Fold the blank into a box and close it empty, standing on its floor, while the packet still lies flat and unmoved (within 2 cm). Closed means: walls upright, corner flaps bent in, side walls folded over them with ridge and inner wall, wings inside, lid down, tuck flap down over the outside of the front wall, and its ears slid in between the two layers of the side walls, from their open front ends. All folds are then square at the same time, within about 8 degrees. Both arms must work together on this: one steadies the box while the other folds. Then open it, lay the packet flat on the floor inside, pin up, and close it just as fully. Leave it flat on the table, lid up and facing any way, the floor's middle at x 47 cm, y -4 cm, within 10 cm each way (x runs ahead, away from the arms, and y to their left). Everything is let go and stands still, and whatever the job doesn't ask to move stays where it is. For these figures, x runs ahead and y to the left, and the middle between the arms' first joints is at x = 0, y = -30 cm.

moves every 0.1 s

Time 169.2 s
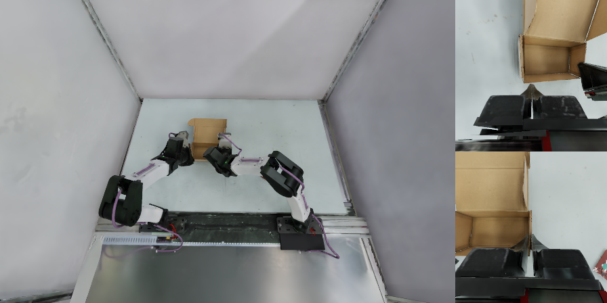C560 R495732392508550586600501491008 L455733383526572565596471494000

L502507506498500498500
L502500510
L502498513
L502498511
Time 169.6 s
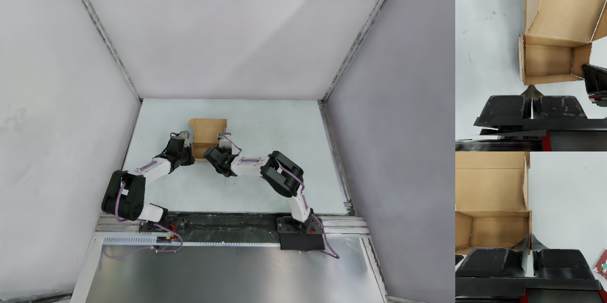C560 R495732392508550586600501491008 L455735384525573563596472495000

L501498509
L501498508500500497500
L501497507
L501497505
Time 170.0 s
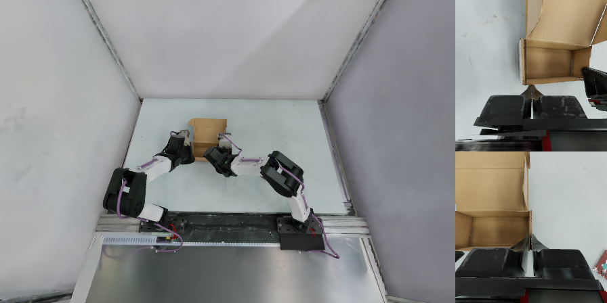C560 R495732392508550586600501491008 L455735386525573563596471495000

L501498503
L501498502
L501498502
L501499502
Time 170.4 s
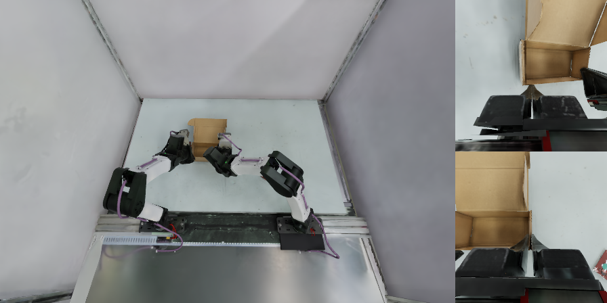C560 R495732392508550586600501491008 L455735387526573563595471495000

hold
hold
hold
hold
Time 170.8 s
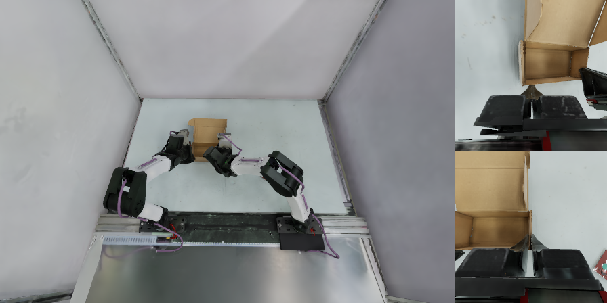C560 R495732392508550586600501491008 L456735387527573563595469495000

hold
hold
L496492486497505497500
L493485473494509494500
L475471483495508490527
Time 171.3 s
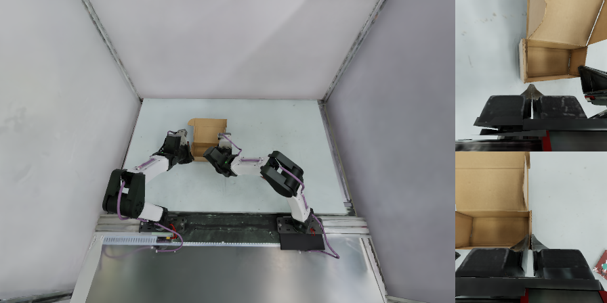C560 R495732392508550586600501491008 L455734386529573561594466495000

L462460497498506487527
L458457529502503486540
L464461548503503487528
L486476555505506487532
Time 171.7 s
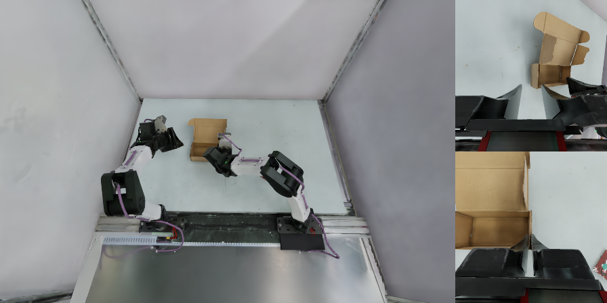C560 R495732392508550586600501491008 L437717400536564568589454497051

L501489554506508487518
L509496550508509487508
L509493553510508486500
L507488559512506486500
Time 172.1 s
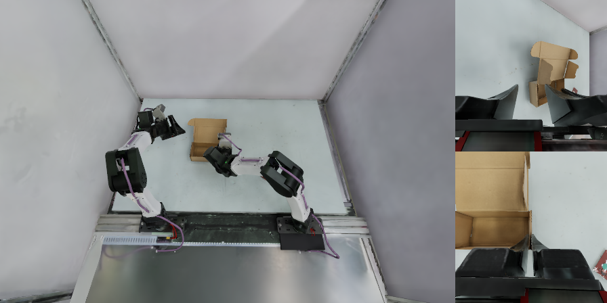C560 R495732392508550586600501491008 L437717417547555569582444489063

L505486560513505486500
L504485561513504486500
L503484562514504487500
L513502541508504489500
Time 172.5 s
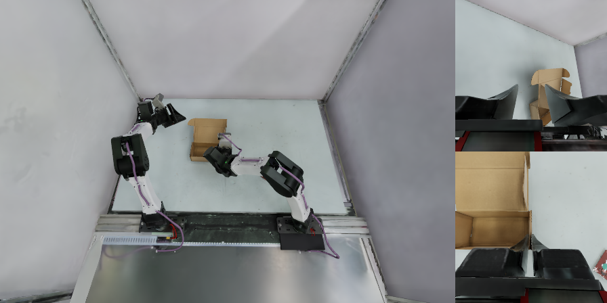C560 R495732392508550586600501491008 L437715437554541574575436481063

L524520520502504490500
L524521501498504493500
L519514495498503495500
L517508492498504497500
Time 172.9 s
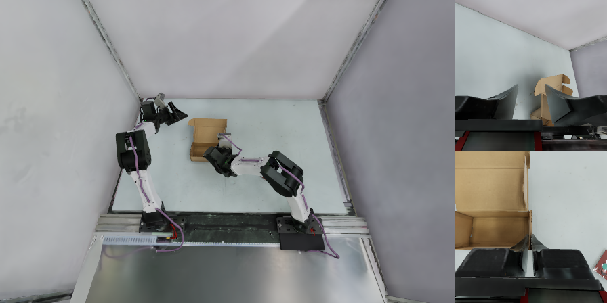C560 R495732392508550586600501491008 L438718442556536575571433480063

L514506491498504498500
L513508491497503499500
L512508491497503499500
L511508491497503499500
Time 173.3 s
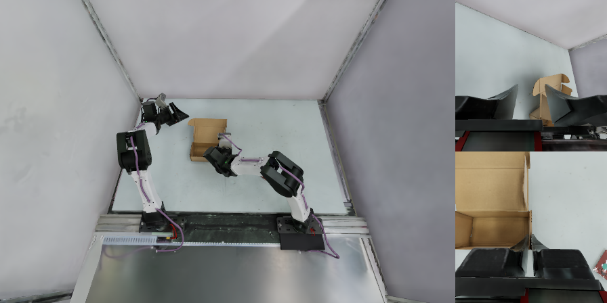C560 R495732392508550586600501491008 L440719441557536574570432479063

L507505493498502499500
L503502496
hold
L499498500
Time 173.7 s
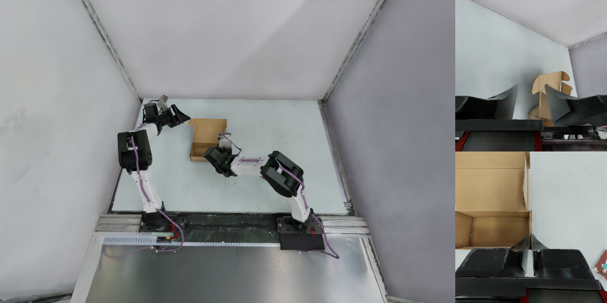C560 R495732392508550586600501491008 L442721440559537572569431479063

L499497501
L499497501
L499497501
L499497501
L499497501
L499497501
L500497501
L500497501
L499497501
L499497501
L500498501
L500497501
L499497501
L499498501
L505500501499499501500
L510502500497499501500
L514501500497498501496
L516500500497498501500
